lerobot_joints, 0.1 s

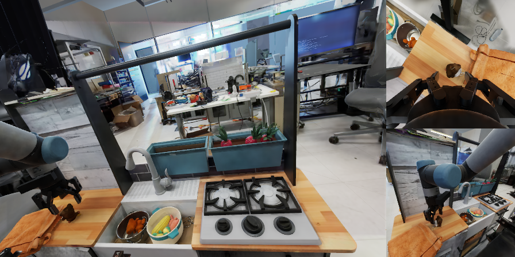R joints -164 -36 83 -130 -96 160, 623 286 169, -10 -13 -99, -60 80 -5, 70. Camera 282 -364 564, 90 24 -37, 17 -96 -21
{"j1.pos": -164.4, "j2.pos": -35.6, "j3.pos": 83.2, "j4.pos": -129.8, "j5.pos": -95.8, "j6.pos": 159.6, "grip.pos": 82}

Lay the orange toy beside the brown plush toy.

{"j1.pos": -166.6, "j2.pos": -41.9, "j3.pos": 87.5, "j4.pos": -128.0, "j5.pos": -96.1, "j6.pos": 157.4, "grip.pos": 83}
